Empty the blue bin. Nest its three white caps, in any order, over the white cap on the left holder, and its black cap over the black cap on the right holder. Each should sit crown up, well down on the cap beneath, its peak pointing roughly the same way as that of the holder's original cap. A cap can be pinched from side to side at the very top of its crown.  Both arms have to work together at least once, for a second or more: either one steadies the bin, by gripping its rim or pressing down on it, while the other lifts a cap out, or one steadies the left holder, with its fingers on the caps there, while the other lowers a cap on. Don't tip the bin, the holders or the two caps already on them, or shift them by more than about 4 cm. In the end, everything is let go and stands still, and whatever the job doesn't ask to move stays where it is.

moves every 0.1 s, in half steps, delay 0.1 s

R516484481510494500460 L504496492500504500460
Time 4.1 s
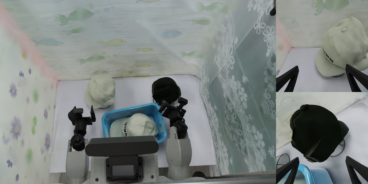C569 R544803346494562578588540475089e543794196 L426799341497535594600501503089e436791182

R529464461522488499460 L515494484500510500460
R542466446522488496461e623458414 L516494481498510501460
R543470443521488495481e623448414 L515494479498510501460
R534462445525484497500e607440416 L516492478499512498462
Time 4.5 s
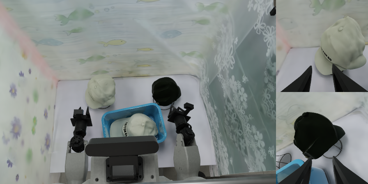C569 R551798338488551585589543487035e556788185 L427798339501535594600502499021e434790180

R534460445523484498500 L516494478499512498479
R534466442520486497500 L515496479497510500500
R531468445522484499500 L515494479498512501500
R528468447522486499500 L515492479500512500500
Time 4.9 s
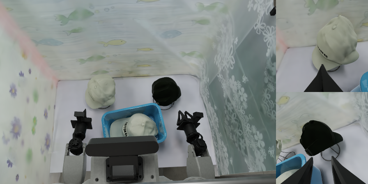C569 R561789328479533592590543506035e571776170 L430797335508536593600501491000e430787176

R528470447520486497500e505448439 L513492478498510501500
R529464446523484498500e488456444 L516494478497512500500
R527468453522490499500 L516492481499512498500
R502486459518484494500 L515492476497512500500
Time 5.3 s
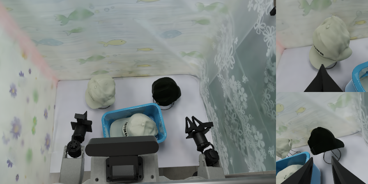C569 R567781319470517594589539522035e572768161 L432795331513537592599502485000e426785173

R475492463518474491500e488486481 L519492471497514500500
R455502473518468487500e483504498 L523490471497516500500
R448510484518470487500 L520492470498516501500
R437510489518468487500 L520492470498516501500
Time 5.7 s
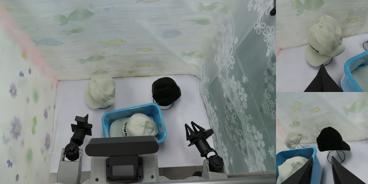C569 R558783313451510587585528545035e572766159 L434794326521539590597502476000e421782169

R437508489516466485500e504516519 L522494469497514500500
R437506489518468484500e494524522 L523494471497514500500
R438504494520470487500 L523492471499516498500
R434508489519466488500 L526498471497516500500
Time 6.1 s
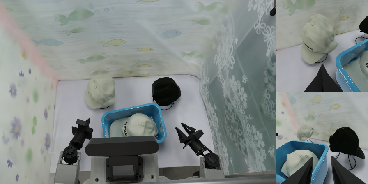C569 R545785310433506574574513566035e575769162 L438793321529540587595502467000e416779166

R439510488516466485500e514520529 L528502474497516500500
R440508490518468484500e505526531 L531504475497516500500
R437502492520470487500 L529504476498516501500
R435506486519466488500 L533506473498516501500
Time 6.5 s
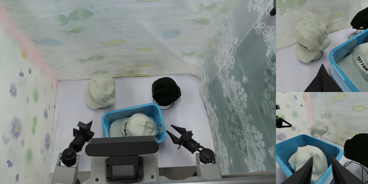C569 R535787308420505560560499580035e578772168 L441793317536542584592502460000e411776164

R440508487519466486500 L531506475497516500500
R441508491521468485500e522524543 L533506473497516500500
R440508490519466486500e517526547 L534506475500516500500
R438506501509466486500 L534508475499516498500
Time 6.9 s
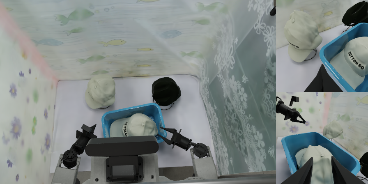C569 R523790305409507540538483591035e584776176 L446794313543543580587502452000e407774163

R441506511502468483500 L533510473497516500500
R453504527493470480500 L531508475497514500500
R462502536485472479500 L533508473497516500500e483490498
R479498528492484486500 L521504482498510501500
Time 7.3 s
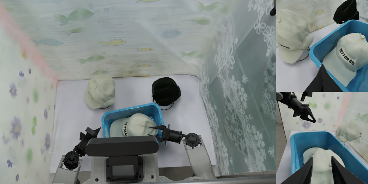C569 R512792308404520519517487598035e589781190 L452796309550544574583501444000e404772162

R480496527493484488500 L519504486498508501500
R474502519488482487500 L522504483499510498500
R472506516488482487500 L522504483499512498500
R488494521500490493500 L513504488499508498500
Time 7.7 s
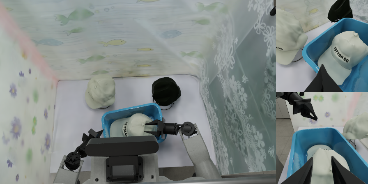C569 R507793311404528506505494600035e594784204 L455797307553545572580501440000e402771162

R492496516500492493500 L513504488499506498500
R486502508494490492500 L516502488500506500500
R484504505492490493500 L515504486498508501500
R488500511496492495500 L513502488499506498500
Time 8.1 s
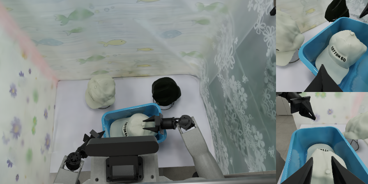C569 R505794314405533500499498600035e595786213 L457797306555545570578502437000e401771162

R488496514498492494500 L512502489499506498500
R488498511497490492500 L513504488499506498500
R488498507498490494500 L514504489499506498500
R494498505 L511502492
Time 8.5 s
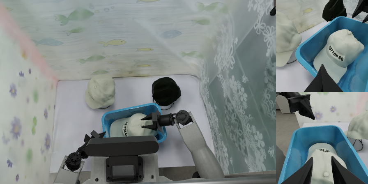C569 R504794316407536494494500600035e596787219 L458797305557545569577501436000e400770162

L507500492e485494504
R496500495 L505500494e485494504
R496500495 L505500494
R498500494 L505500496
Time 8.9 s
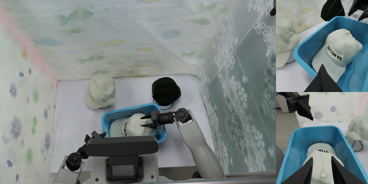C569 R503793317407537494494500600035e596787221 L458797304558546568576501435000e398770163

R498500497 L503500498
hold
hold
hold
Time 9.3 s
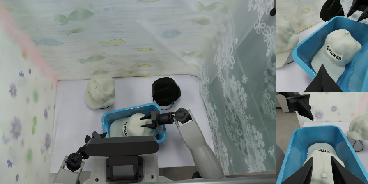C569 R503794317407537494493500600035e596787221 L459797304558545568576501434000e398770163

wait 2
R493520498 L497522500
R488536497 L494540499
R490532500 L493540498
R492526503 L497526500
R491526502 L498518501
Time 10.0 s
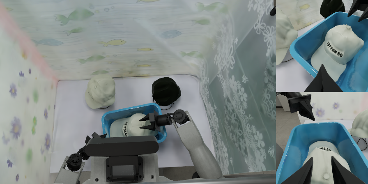C569 R502799316408538492492500600035e595788221 L458804304558545567575500434000e398769163

R492526503 L498514501
R493522500 L496514501
R494514502 L498510501e489500506
R497512502 L501510502e488500507
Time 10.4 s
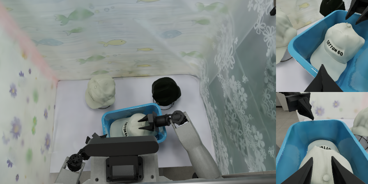C569 R500804316408538493492500600035e593788220 L458806303558545567575500434000e398769163

R497514502 L500512500
R495516504 L497512502
R494516502 L498514501
R497510502 L498512501
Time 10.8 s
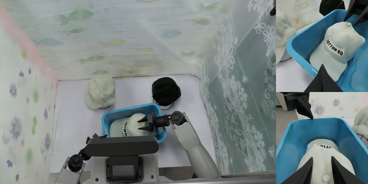C569 R500806316408538493492500600035e593789220 L458807303559544568575501434000e397769163

R500504503498502501464 L497510500
R500502503498502501464 L497510500
R500500503500500500479 L497510500
R500500503500500500484 L497510500
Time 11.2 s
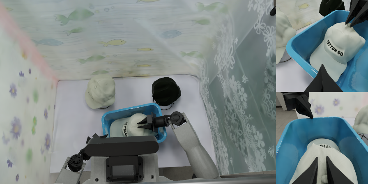C569 R499807316408538493492501600016e592789220 L458807304559544568575501434000e397769163

R500500503501502502484 L497510500
R500502500498500501484 L497510500
L497508500
L496508498
L496508498
L497508500
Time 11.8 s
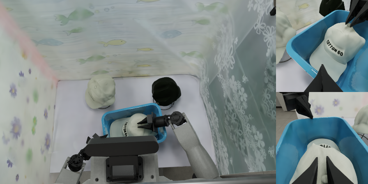C569 R500807316407537493493501600016e592789220 L459807304559544568575501434000e397769163

L497508500
L497508500
L497508500
L497508500
R500480500 L497508500
R500462500 L496508498
R503446500501502502490 L496508498
R500432497504502505490 L497508500
R502428499503504508490 L496508501
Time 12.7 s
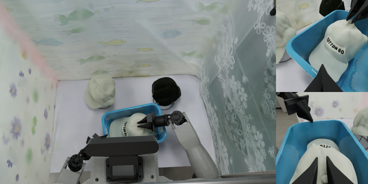C569 R499799317407536494494501600016e592789220 L459807304559544568575501434000e396769163

R502430499502504509490 L497508500e488498507
R503432498502504509490 L497508500e486498505
R503432498503504508490 L496508498
R502430496503504508490e510494497 L496508498
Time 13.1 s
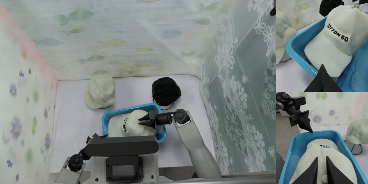C569 R501787317405532497497501600016e593788220 L459807304559544568575501434000e395769164

R502430496502504509490e510496500 L497506500
R503432498500504507490 L496506501
R506432498502506506490 L497506500
R488428504506504508490 L466484485500496500500
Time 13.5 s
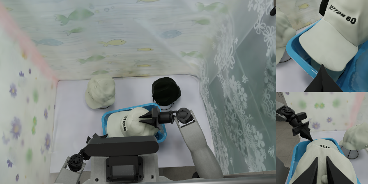C569 R501775317404528501502502600016e593789221 L459807304559544568575501434000e394767162

R472432513506502508490 L436460470502494499500e472442456
R453446525508498507490 L429468485508490494500e486454461
R446448538513498508490 L450484510513488490500
R444454542514498505490 L453496530513484488500
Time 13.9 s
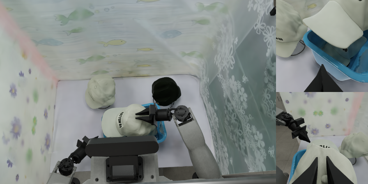C569 R492765321403523501501497600016e588791228 L444805302555540573580500440000e393762158

R466470528508500501490 L469494523510490490500
R466472528508498501490 L463496520511490492500
R456470535510498503490 L452500523516486491500e544518492
R441468539511496504490 L447506522514482489500e558524491
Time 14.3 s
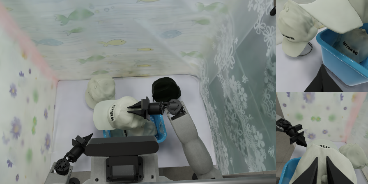C569 R485762326402522500499493600016e583794237 L436806306551533580584500446000e397764157

R464466532509500506490 L468502517510486493500
R466468528508500504490e483500550 L471502501512488493500
R455470533508498501490e479498563 L457510492517484492500
R442470533510494500490 L448522487516480491500
